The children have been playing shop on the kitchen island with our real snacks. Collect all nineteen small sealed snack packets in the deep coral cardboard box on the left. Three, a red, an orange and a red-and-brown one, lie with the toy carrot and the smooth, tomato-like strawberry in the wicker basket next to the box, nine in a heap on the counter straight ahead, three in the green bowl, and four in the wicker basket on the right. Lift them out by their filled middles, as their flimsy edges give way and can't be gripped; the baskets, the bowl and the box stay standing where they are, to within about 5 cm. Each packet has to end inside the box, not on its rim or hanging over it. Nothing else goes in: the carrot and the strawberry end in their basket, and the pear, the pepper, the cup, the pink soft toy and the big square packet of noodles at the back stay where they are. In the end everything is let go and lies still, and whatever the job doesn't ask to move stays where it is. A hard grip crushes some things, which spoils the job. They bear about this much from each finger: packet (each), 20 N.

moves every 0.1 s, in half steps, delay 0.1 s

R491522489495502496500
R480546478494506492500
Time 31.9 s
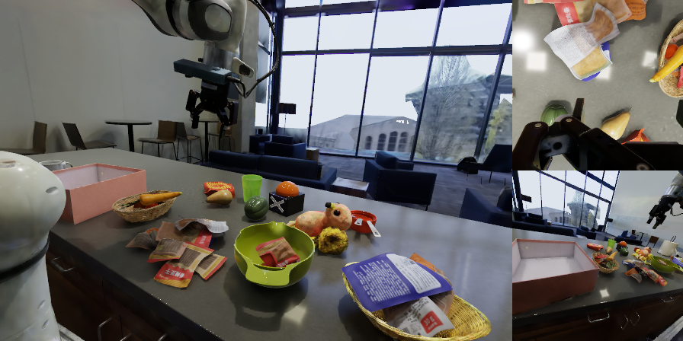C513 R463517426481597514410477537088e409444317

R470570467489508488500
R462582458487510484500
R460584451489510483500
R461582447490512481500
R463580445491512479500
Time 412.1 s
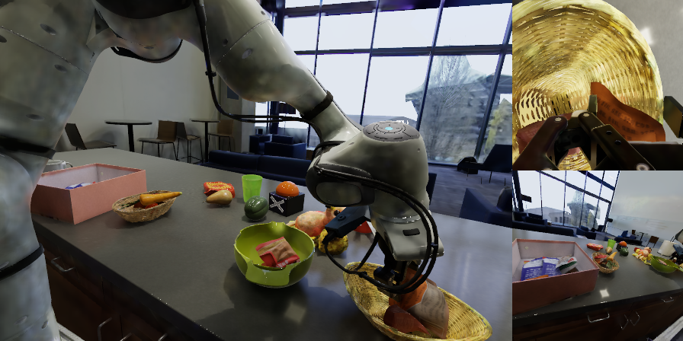C513 R576582361535591523575458551066e456463349

R503498500
hold
hold
hold
hold
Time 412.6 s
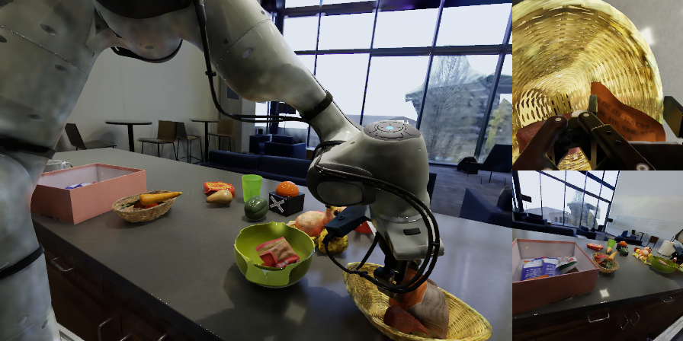C513 R576582360534591523575459551066e456463349

R502496501
R504494501
R503494503
R505494504
R505494504
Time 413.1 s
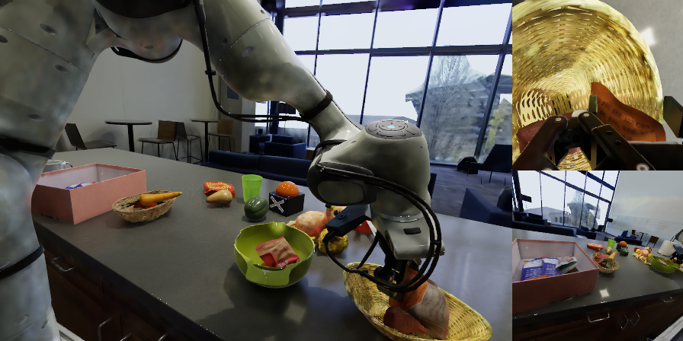C513 R576582360534591522576459551066e456462349

R505494504
R506494502
R506494502
R506496502
R503496503
R503498503
hold
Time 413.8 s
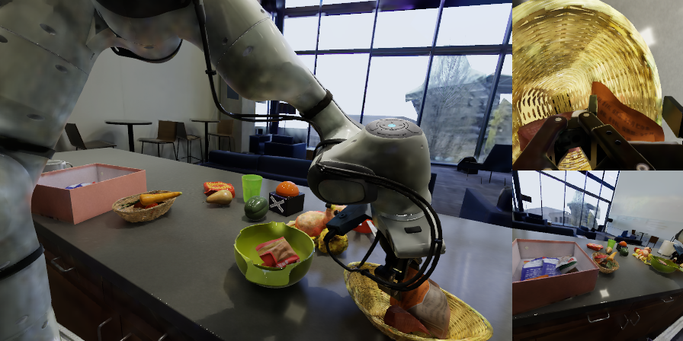C513 R576581360534591522576459551066e456462349

hold
hold
R500500500501500498506
R500502500500500500506
R500500500500500500505
hold
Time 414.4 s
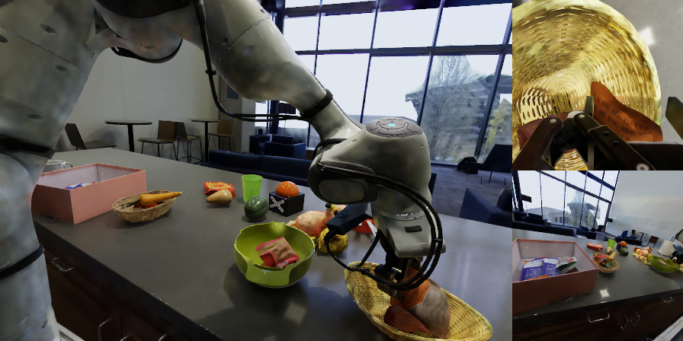C513 R577581361534591523576459551072e456462349

R500500500500500500493
R500502500500500500493
R500502500500500500495
hold
hold
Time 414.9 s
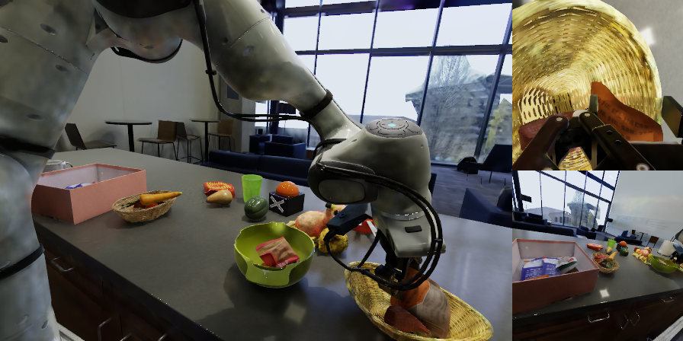C513 R576581361534591522576459551065e456463349

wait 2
R500500500501500498506
R500500500501500498506
R500500500501500498505
hold
R500500500501500498493
R500500500501500498493
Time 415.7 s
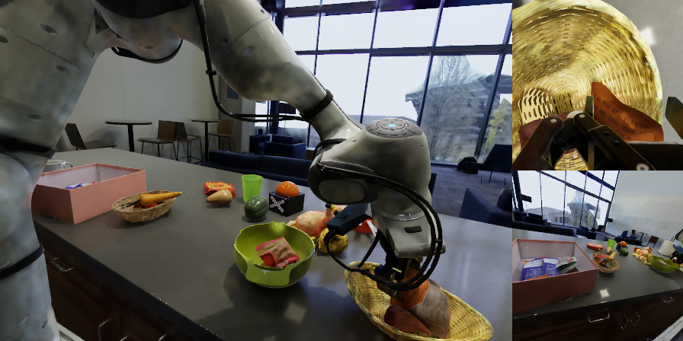C513 R576581361534591523576459551070e456463349

R500500500500500500494
hold
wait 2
R501500498500500500506
R501500498500500500506
R501500498500500500505
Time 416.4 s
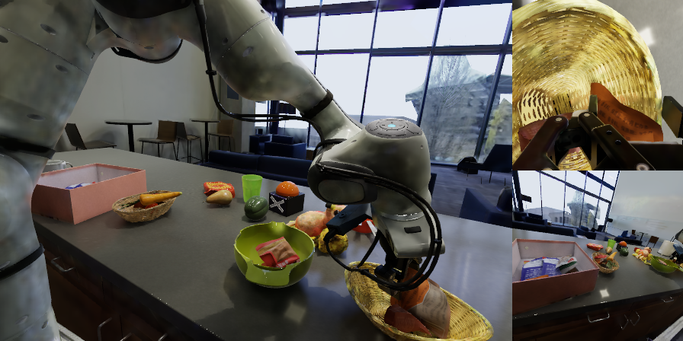C513 R576581361534591523576459550071e456463349

R501500498
R500500500500500500493
R500500500500500500493
R500500500500500500495
hold
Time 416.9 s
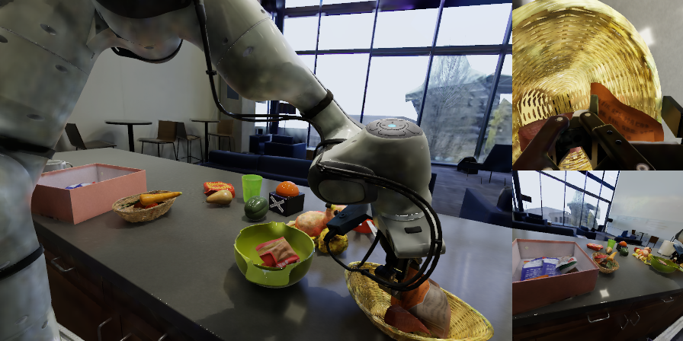C513 R577581361534591523576459550064e456463349

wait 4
R498500499500500500506
R498500499500500500506
R498500499500500500505
hold
R499498502500500500493
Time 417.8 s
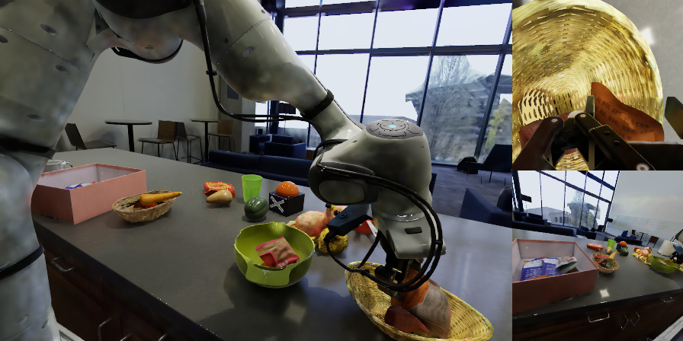C513 R577581360534591523576459550070e456463349

R499498502500500500493
R499498502500500500494
hold
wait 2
R497500500500500500506
R497500500500500500506
